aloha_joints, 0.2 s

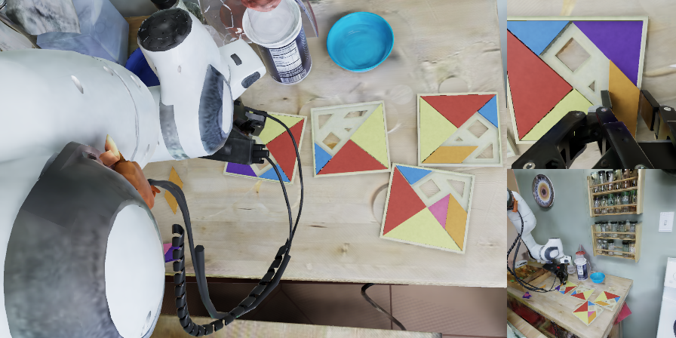R joints 5 13 0 -143 0 157 14, 466 41 18, 0 -1 -100, 16 99 -1, 33. Camera 144 -205 856, 28 24 -93, 7 -97 -23
[0.093, 0.226, -0.002, -2.496, -0.007, 2.732, 0.239, 0.38]

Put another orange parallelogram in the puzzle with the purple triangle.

[0.085, 0.224, -0.003, -2.500, -0.006, 2.733, 0.229, 0.38]
